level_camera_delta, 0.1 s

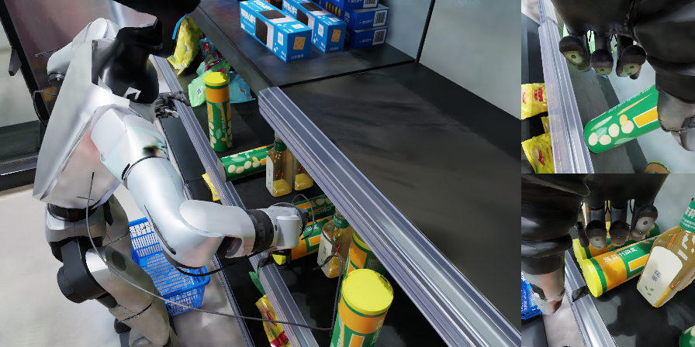R 31 589 515, -19 98 -3, -26 -8 -96, 62, tips -12 -55 142, -11 -144 140, 8 -81 91, 21 -85 88, 33 -90 77. L -224 564 962, 77 58 -28, 26 11 96, 65, tips -45 74 111, -37 164 107, -15 99 72, 1 101 74, 16 98 65. Camera 710, 0 63 78, 100 0 0

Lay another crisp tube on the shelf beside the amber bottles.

R491493442511538522503t500500500i500500500 L499500547512488508500
